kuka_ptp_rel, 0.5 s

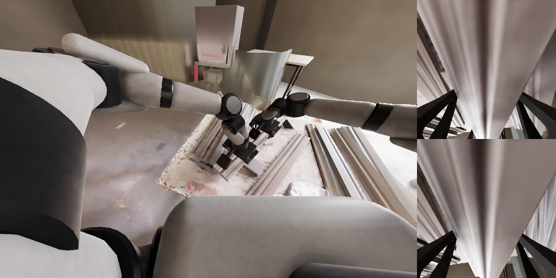R joints -57 60 -61 -112 -36 0 -77, 508 -213 100, 19 -19 -96, 71 70 0, 78. L joints -82 26 -86 -110 -59 -43 -43, 366 -70 102, 19 -19 -96, 71 70 0, 78. Torso joints 600. Base. Camera 64 61 510, 70 0 -72, 1 -100 0

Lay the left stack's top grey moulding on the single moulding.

R: PTP_REL {A1 0.01, A2 1.10, A3 -0.50, A4 -0.85, A5 0.30, A6 1.33, A7 0.10}
R: GRIP(60.1)
L: PTP_REL {A1 0.14, A2 -0.09, A3 0.19, A4 0.06, A5 -1.18, A6 -1.10, A7 1.15}
L: GRIP(60.4)
